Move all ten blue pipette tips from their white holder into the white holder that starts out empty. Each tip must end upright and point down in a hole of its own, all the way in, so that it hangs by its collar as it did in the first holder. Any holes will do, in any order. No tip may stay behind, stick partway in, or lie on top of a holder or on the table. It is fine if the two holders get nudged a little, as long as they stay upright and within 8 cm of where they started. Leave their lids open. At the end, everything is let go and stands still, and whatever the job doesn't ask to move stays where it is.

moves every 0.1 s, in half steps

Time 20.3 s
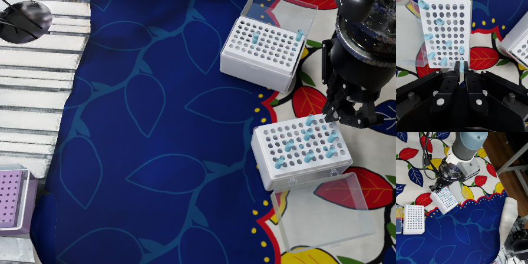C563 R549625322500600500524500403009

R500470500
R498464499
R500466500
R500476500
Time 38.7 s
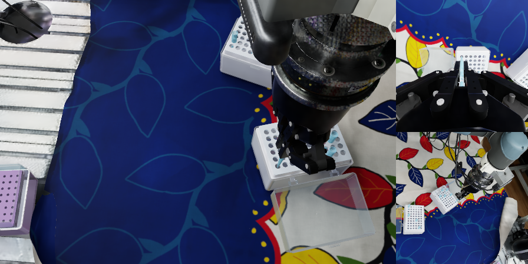C563 R529615304500600500523500403009

R500474500
R500484500
R500494500
hold
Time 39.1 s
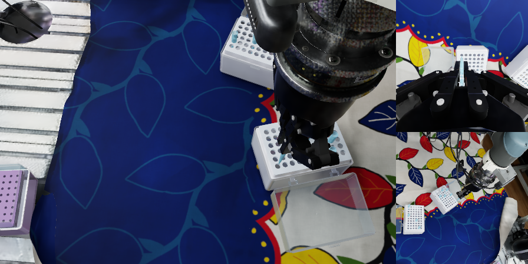C563 R529612304500600500523500403009

hold
hold
R488496535
R464486622
R447480735
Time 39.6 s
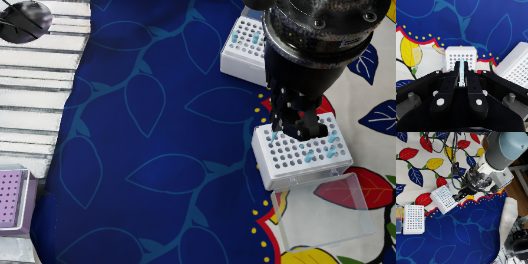C563 R526610316500600500523500403009

R454480809
R479490713
R499494688
R508498634498498499491
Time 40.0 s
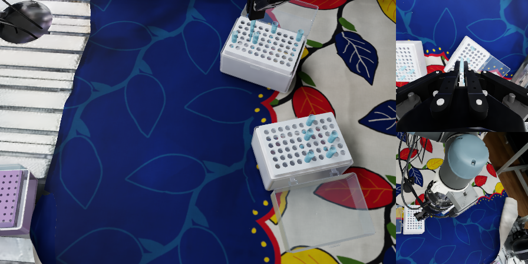C563 R522607357500600500523500403009

R506498615
R504504527
R501504498
R501504498
R500504500
hold
